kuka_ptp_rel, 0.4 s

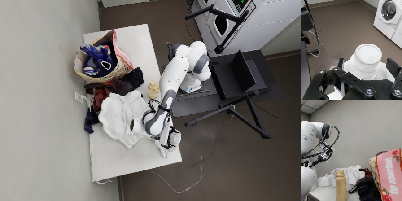R joints 17 23 25 -103 44 94 52, 287 494 263, -77 39 -50, 45 89 0, 88. Camera 465 471 1196, -6 -29 -95, -98 20 0

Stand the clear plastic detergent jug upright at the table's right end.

PTP_REL {A1 0.03, A2 0.00, A3 -0.01, A4 -0.11, A5 0.02, A6 0.07, A7 -0.33}
GRIP(48.4)
